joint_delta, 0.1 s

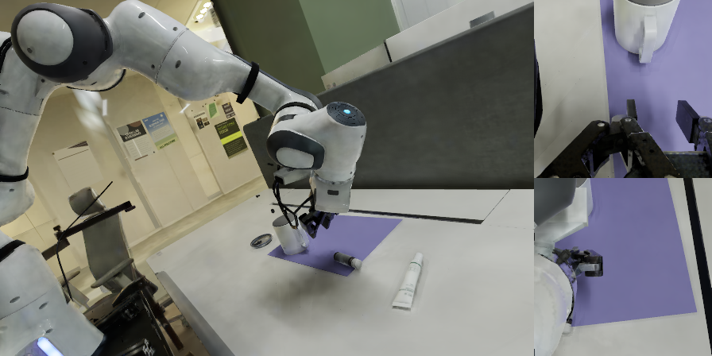R joints -27 49 5 -98 41 122 39, 584 -113 92, 2 63 -77, 100 -5 -1, 43. Camera 180 -693 407, 48 86 -19, 77 -51 -39

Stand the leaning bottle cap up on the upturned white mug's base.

R498498470514474510507506
